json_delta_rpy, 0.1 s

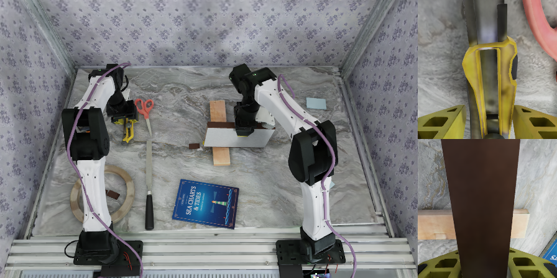R 373 -104 127, -1 13 -99, -100 -4 1, 22. L 470 308 27, 1 -7 -100, 11 -99 7, 35. Camera -144 3 971, 49 0 -87, 0 -100 0

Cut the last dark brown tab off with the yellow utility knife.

{"right": {"position": {"x": 0.0, "y": 0.6, "z": 0.0}, "grip": 0.00}, "left": {"position": {"x": 0.4, "y": -0.3, "z": 0.4}, "rotation": {"roll": -0.1, "pitch": -0.2, "yaw": -0.1}, "grip": 0.00}}
